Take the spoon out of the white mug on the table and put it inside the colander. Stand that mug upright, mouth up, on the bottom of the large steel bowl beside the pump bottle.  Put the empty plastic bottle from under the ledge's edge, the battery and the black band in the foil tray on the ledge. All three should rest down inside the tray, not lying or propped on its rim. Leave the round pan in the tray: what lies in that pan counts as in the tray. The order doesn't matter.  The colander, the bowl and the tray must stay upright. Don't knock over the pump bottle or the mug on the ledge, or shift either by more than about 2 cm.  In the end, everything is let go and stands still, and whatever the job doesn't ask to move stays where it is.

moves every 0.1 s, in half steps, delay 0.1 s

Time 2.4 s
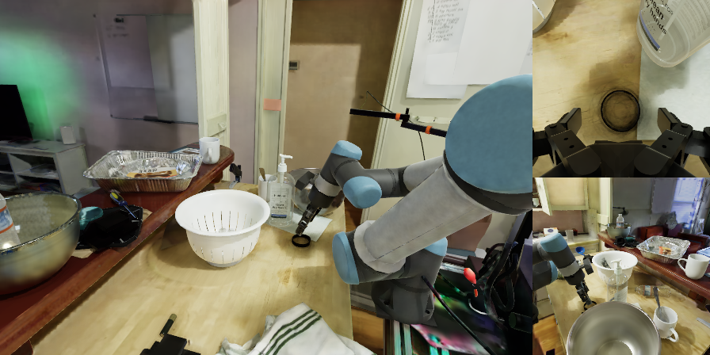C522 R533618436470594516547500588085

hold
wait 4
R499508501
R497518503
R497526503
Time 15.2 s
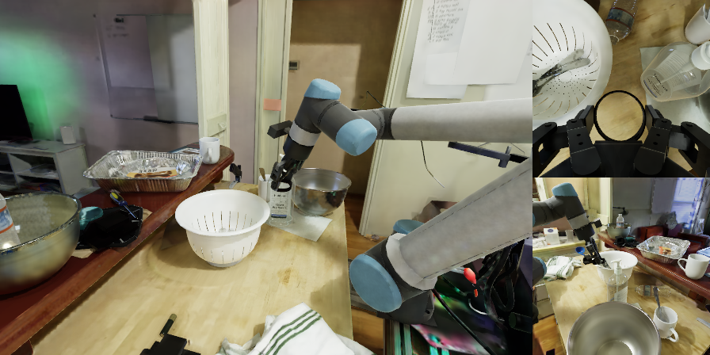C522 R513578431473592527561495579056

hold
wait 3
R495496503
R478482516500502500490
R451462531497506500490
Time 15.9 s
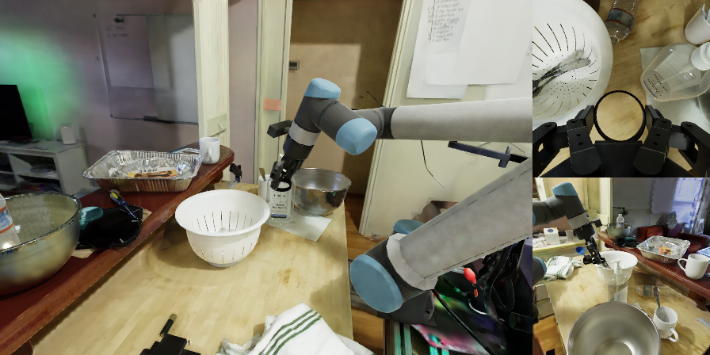C522 R512577431473592527561495579056

R415440551496512499490
R374424570494518500490
R332418584493522499490
R292420594492526501490
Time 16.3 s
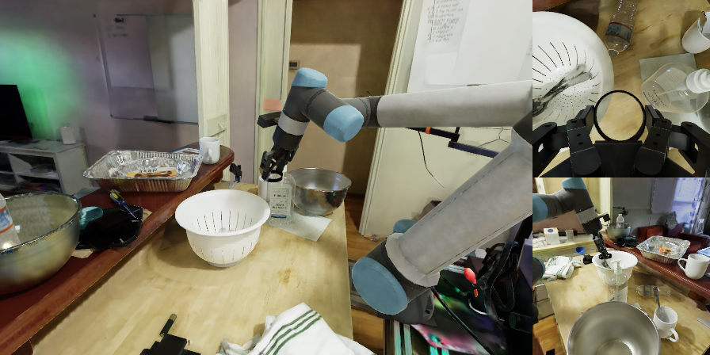C522 R503571437474593527565496576056

R256434594493528499490
R302456570494522500490
R283474562494522500490
R264496550496524502490
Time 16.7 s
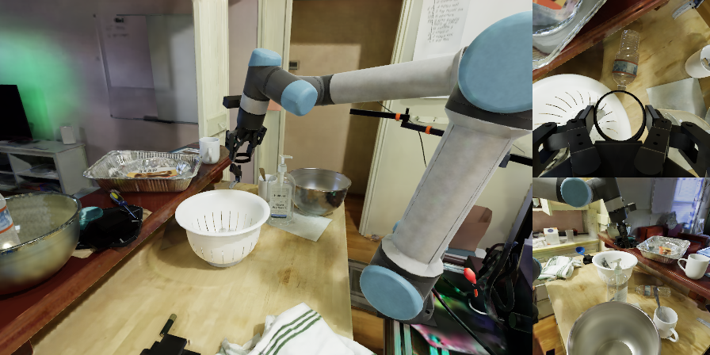C522 R478562448477594527572498569056

R239514539497526500490
R289518527497520500490
R287536515499520501490
R296548501499520501490
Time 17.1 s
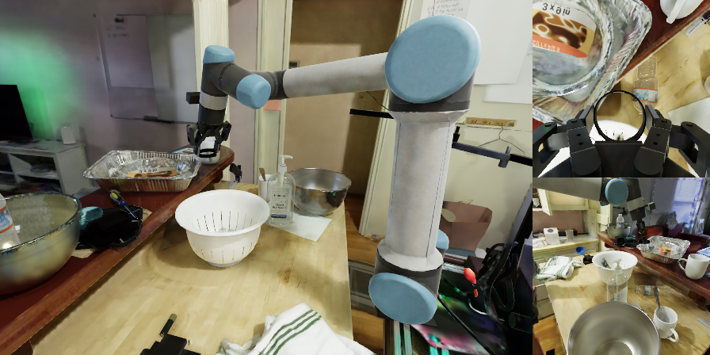C522 R451562453480594527579499562056

R301558492499518501490
R321560486499518501490
R362552484500514500490
R408538486500508500490
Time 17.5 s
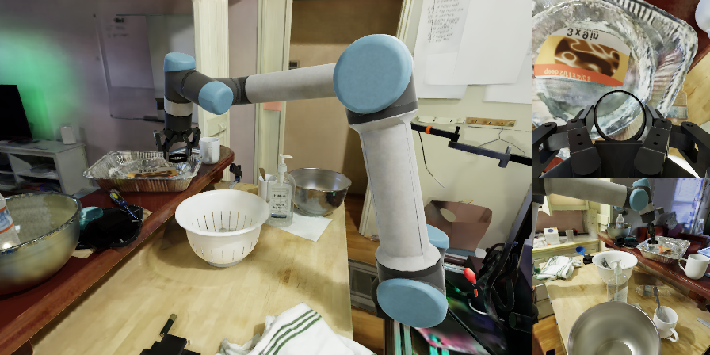C522 R427568453481594528583500556056

R447524491
R473514495
R487508497
R493504499
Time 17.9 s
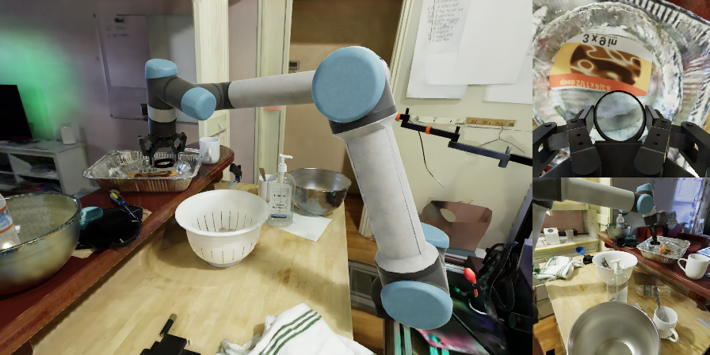C522 R419572452482594529585500553056

hold
hold
hold
hold
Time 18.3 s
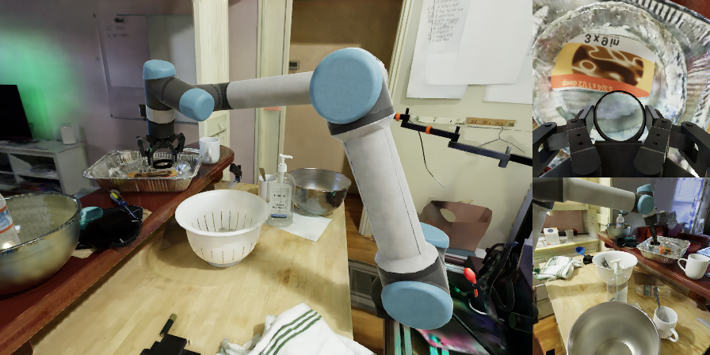C522 R418572451482594529585500553056

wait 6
R501506501
R500514500
R499522501
R496528502
R493532502
R493536502
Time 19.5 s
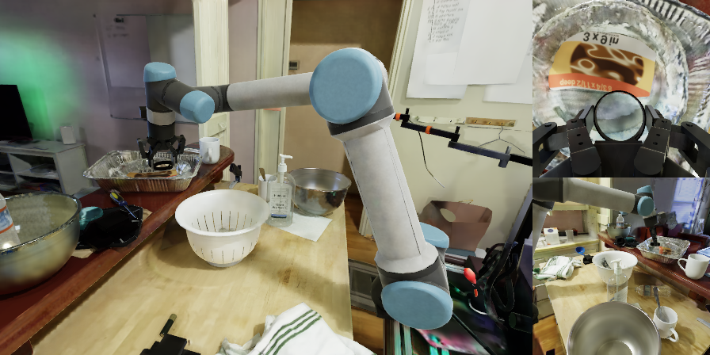C522 R418574451482594529585500553056

R493536502
R494538500
R497536500
R497536500
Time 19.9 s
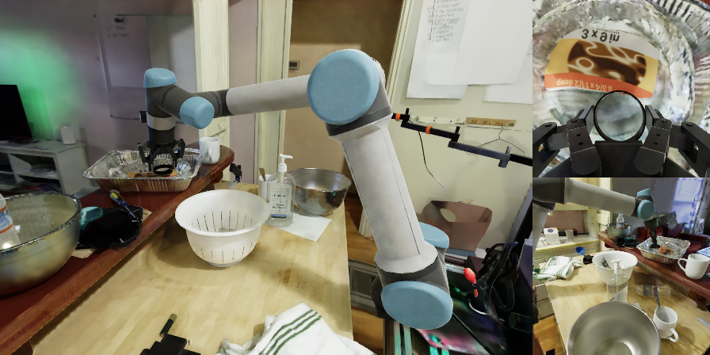C522 R417577452482594529585500553056

R497538500
R497538500
R497536500
R499532499
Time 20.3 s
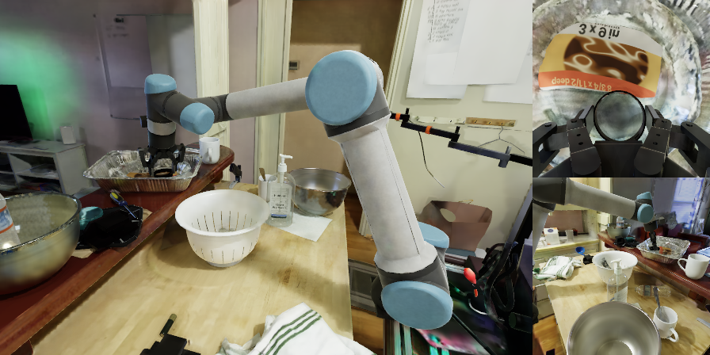C522 R417581452482594529585500553056

R499526499500500500515
R499518499500500500515
R499514499500500500515
R497510500500500500515
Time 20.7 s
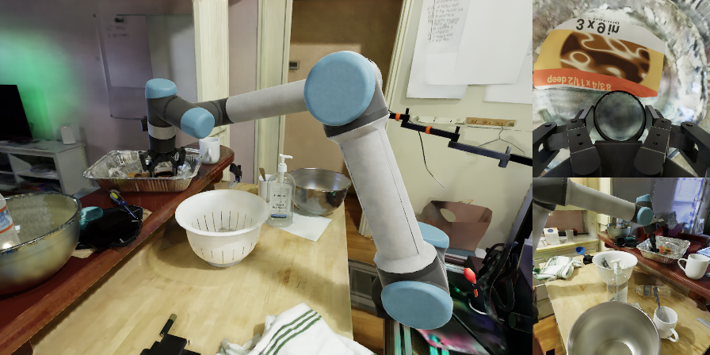C522 R417583452482594529585500553057

R497496500500500500512
R497484500
R497472500
R497462500
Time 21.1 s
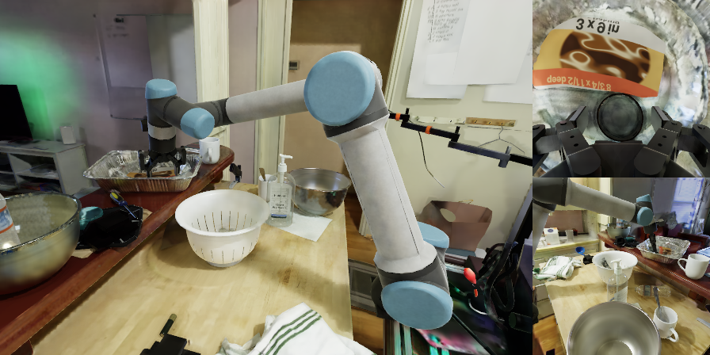C522 R417583452482594529585500553071

R499456499500500500474
R499450499500500500474
R499458499500500500474
R499468499
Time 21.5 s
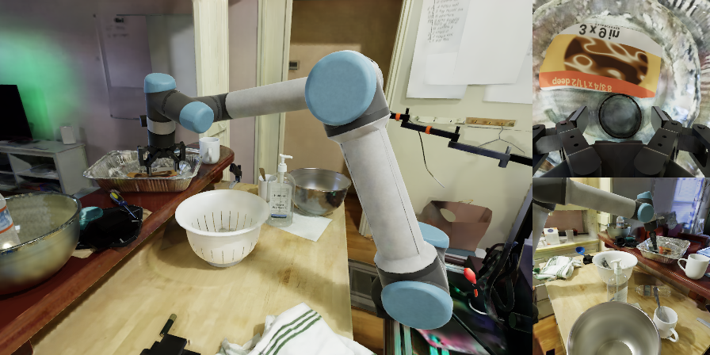C522 R417579452482594529585500553064

R499478499500500500488
R499484499
R499488499
R499490499
